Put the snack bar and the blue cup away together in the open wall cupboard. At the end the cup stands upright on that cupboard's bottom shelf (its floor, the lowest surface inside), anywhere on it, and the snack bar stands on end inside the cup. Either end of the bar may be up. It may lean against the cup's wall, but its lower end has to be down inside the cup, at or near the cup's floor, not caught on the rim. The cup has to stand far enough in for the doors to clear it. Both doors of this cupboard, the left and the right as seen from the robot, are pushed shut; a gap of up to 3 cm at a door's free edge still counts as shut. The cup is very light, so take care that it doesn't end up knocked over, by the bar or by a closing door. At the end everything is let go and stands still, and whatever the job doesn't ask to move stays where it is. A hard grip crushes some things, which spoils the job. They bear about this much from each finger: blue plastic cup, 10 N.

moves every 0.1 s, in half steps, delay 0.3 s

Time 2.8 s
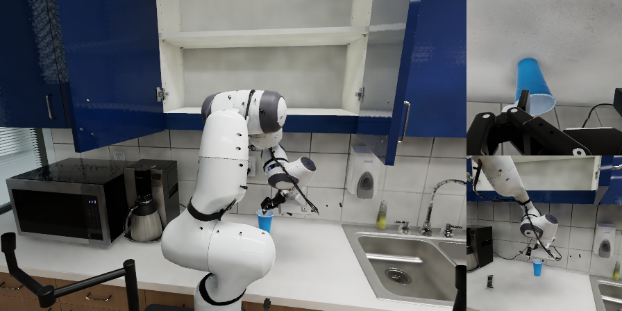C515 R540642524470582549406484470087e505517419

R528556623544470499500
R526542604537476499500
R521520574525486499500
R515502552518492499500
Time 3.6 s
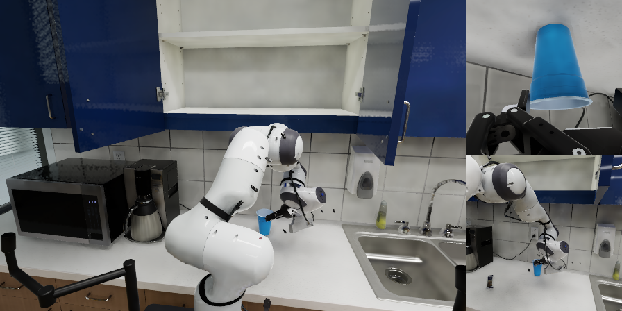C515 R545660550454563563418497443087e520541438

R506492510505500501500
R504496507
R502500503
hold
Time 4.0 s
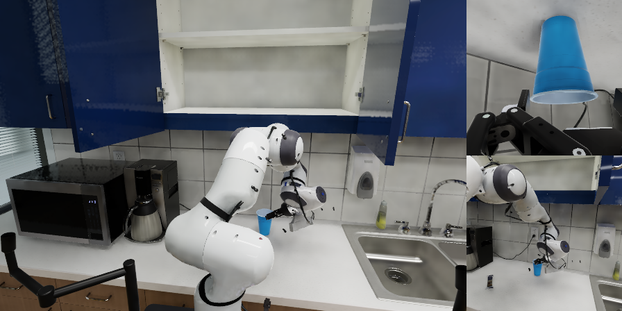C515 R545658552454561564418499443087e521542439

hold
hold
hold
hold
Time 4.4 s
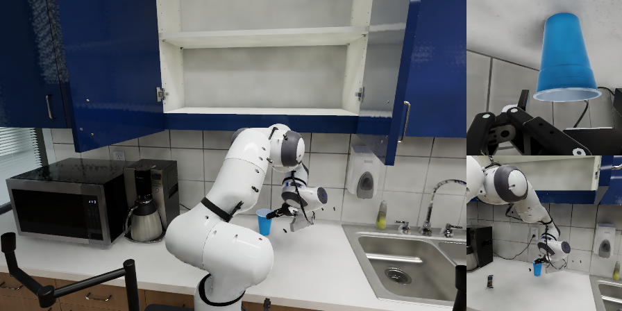C515 R546658553454560565418499443087e521542439

hold
R497522499508500505500
R495544499515500510500
R490562503520500514500
R489574509524500516500
R483562526516500511500
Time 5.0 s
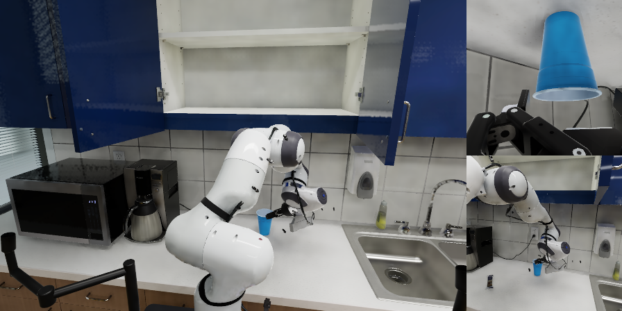C515 R545659553453558566418500443087e522543439

R477546542510500505500
R470526555
R465512561
R469508554
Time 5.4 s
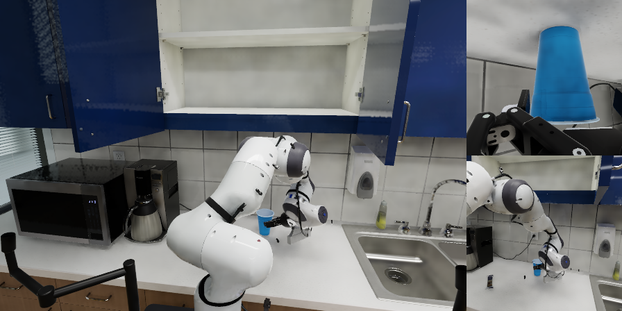C515 R543668554450549572418499443087e527551441

R475510548
R484512531
R493512519
R499512510495502499495
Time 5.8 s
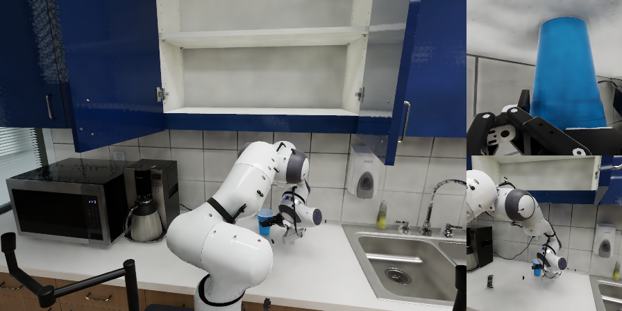C515 R538670561448545573419500442087e527556443

R503510505493504500495
R502510503493504500500
R501508502496502500500
R498506501
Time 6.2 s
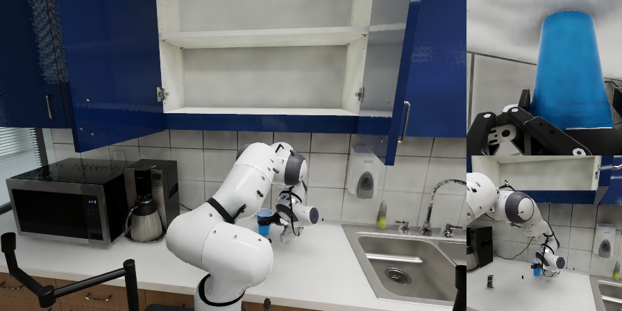C515 R536670564448545573419501441084e525558445

R498504501
hold
hold
hold
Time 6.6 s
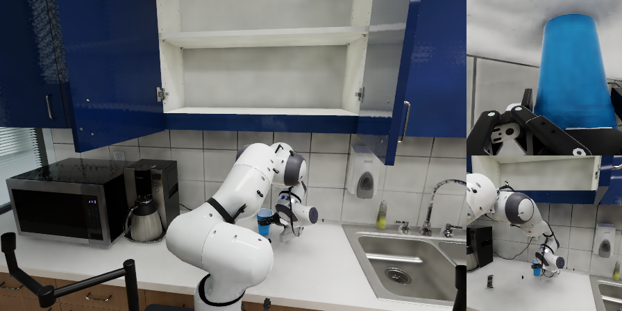C515 R536671564449546573418500443082e525558445

hold
R501486497
R498472497
R497454490
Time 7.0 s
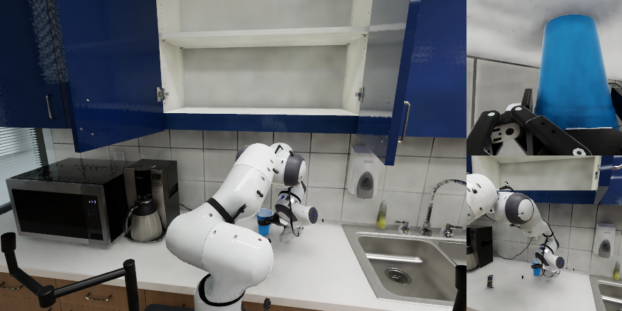C515 R536671565449547573418500443082e525558445

R495436480
R492422467
R487414452
R484432451
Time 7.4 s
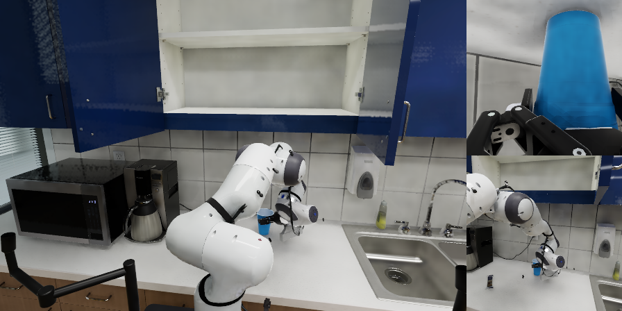C515 R537669566450546573418500443082e525557445

R484454454
R484474458
R485486464
R486492469
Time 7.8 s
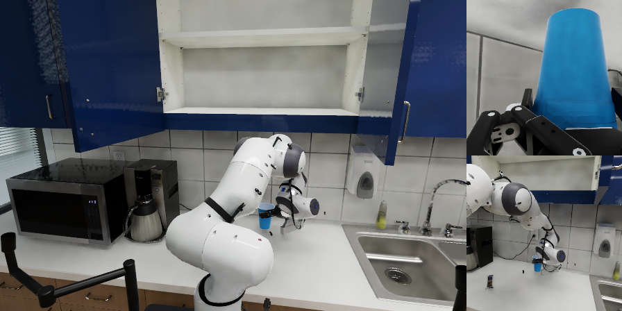C515 R538660565450546574417501444082e524551443

R488490472
R488488477
R491486482
R495490489
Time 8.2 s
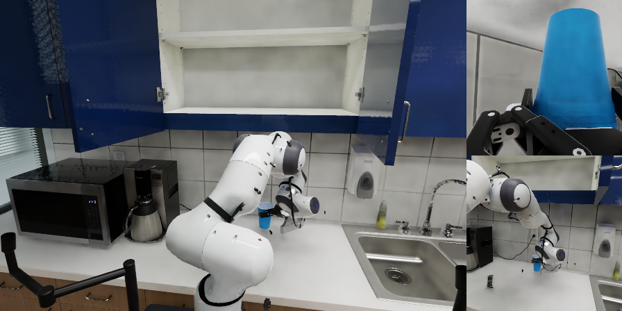C515 R537659563450547573418501443082e523548441

R499494494
hold
hold
R500504504
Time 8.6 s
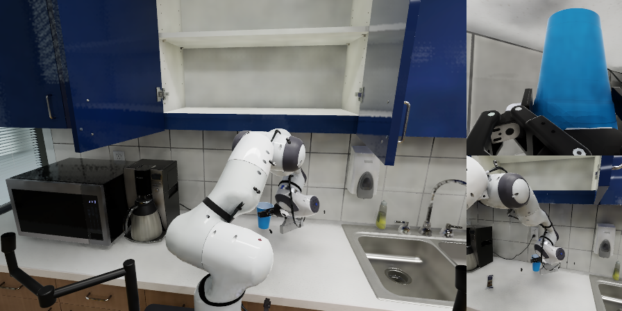C515 R535657560449547572418500443082e523545440

R499504505
R500504507
R500504507
R501504506
R501504506
R503504505
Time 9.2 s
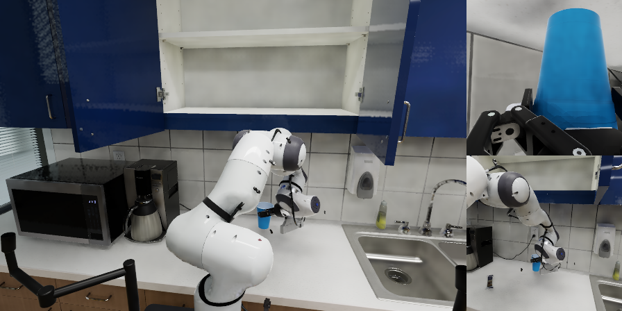C515 R535657559449547572418499442082e523545440

R503504505
R499488494499502498500
R493472481499504498500
R483440457499508498500
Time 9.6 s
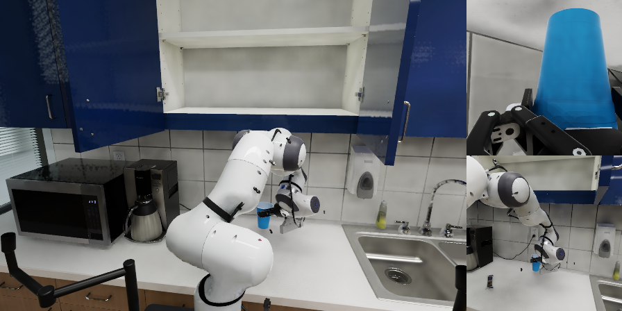C515 R535657559449547572418500442082e523544439

R475408431499512498500
R464372402499518498500
R455348380499522498500
R446336362499522498500
R442334350496522498500
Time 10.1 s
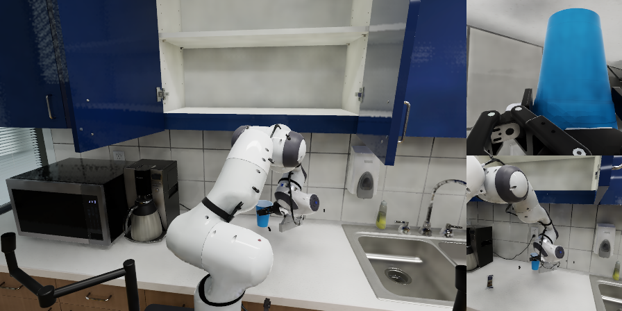C515 R533651557450546573418500443082e521539436

R441336344496524498500
R442338343496526500500
R442340346497526502500
R442340350495526503500
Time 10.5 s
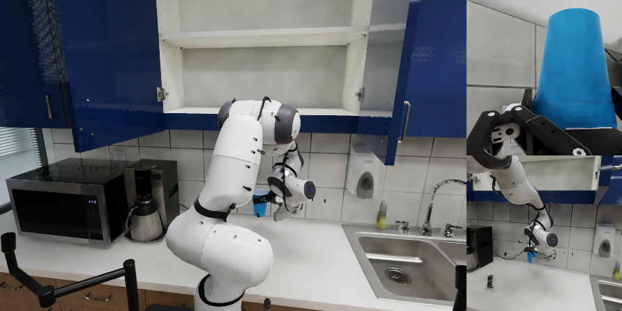C515 R528630543456546577414501450082e511520420

R444334358498526504500
R445330367498526504500
R448326380498524504500
R452322391498524504500
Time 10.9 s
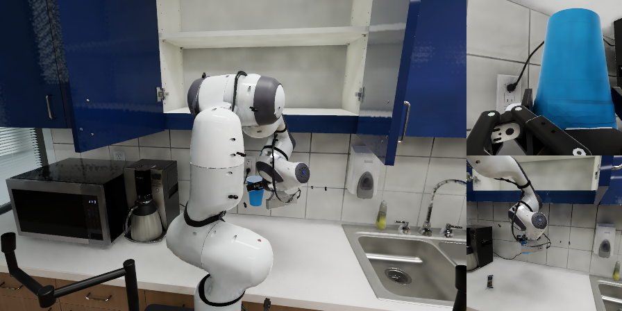C515 R521607526464547581409502458082e496506395

R457318407499522505500
R464316421499522505500
R472316438500520507500
R478318452500520507500
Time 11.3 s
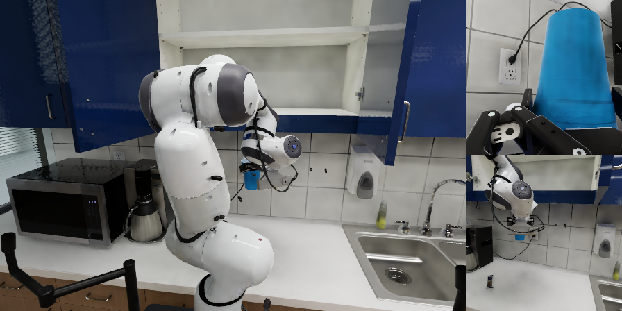C515 R515581513471547583406503466082e480505368

R486318466500520507500
R492314479498518508500
R494312487499516510500
R497312495499516510500
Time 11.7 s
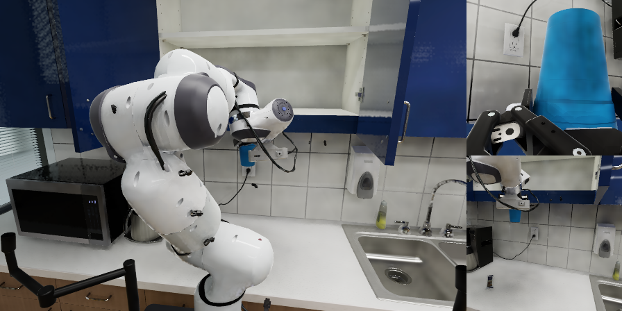C515 R511553505478548585404504473082e468511350

R498312497499516510500
R497310499499516510500
R500308507499516510500
R500308516499516510500
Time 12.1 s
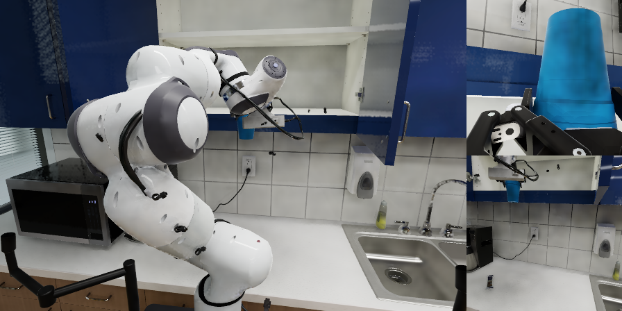C515 R509526503484547587402505479082e462514345

R508342559499512510500
R515374598499510510500
R523434638497506511500
R530478662497504511500
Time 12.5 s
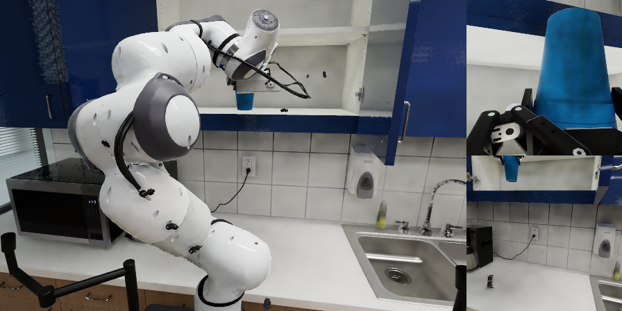C515 R507498502490547588401505486082e460513350

R536504670499504510500
R534514671502504511500
R527518645502504511500
R521518619503504510500
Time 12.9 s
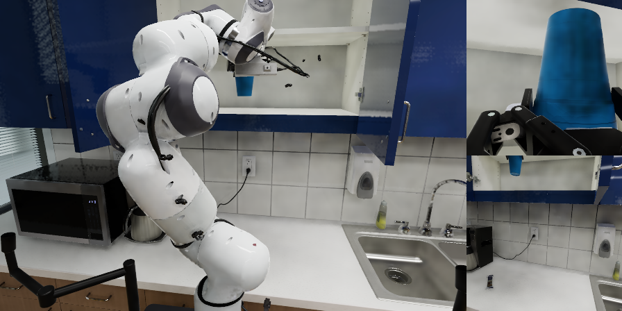C515 R508490518492548587401505488082e467508363

R516522584505504509500
R512528558505504509500
R508534537504504507500
R504538526503504505500
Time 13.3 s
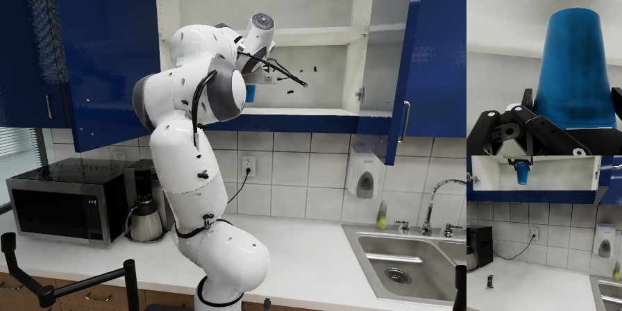C515 R512498539491549587401503488082e477504377

R499538514505502504500
R497538507
R494536501505502504500
R495534499505502504500
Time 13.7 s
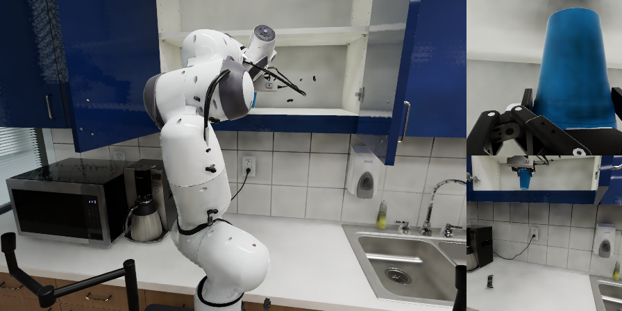C515 R513504545491549587401501489082e480504382

R496522498505502504500
R495512496505502504500
R495502496505502504500
R495496496506502506500
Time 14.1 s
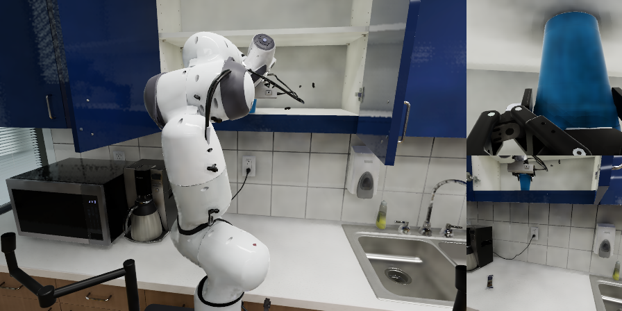C515 R513510546491550586401502489082e481504382

R495494496508502505505
R495494496508502505505
R496498493
R499498491
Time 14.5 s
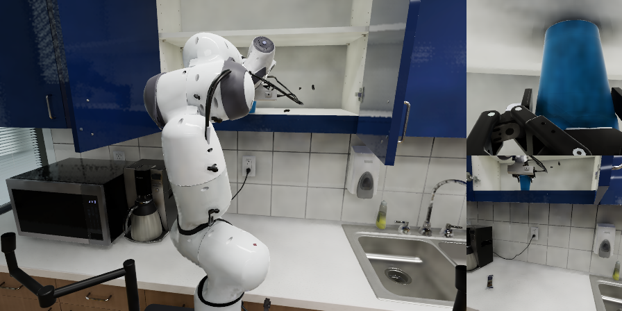C515 R513511546491549587401502489082e481504382

R499498491
R500498493
hold
hold
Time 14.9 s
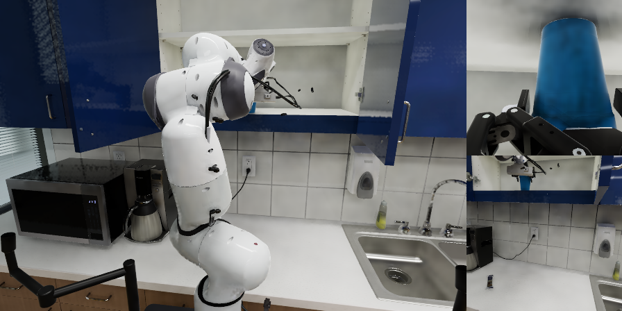C515 R513511546491547588401500490087e480504381

hold
hold
R502500480
R505500457
